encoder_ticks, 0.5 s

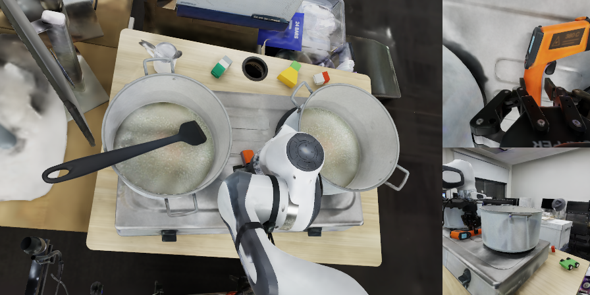R joints -2 -10 -9 -145 -4 141 -14, 461 -92 143, 9 -6 -99, -13 99 -7, 38. Camera 306 200 983, 24 -24 -94, -5 -97 23
2023,1929,1950,396,1998,3656,1886,38

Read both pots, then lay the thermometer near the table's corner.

2016,1664,2024,322,1854,3511,1950,0
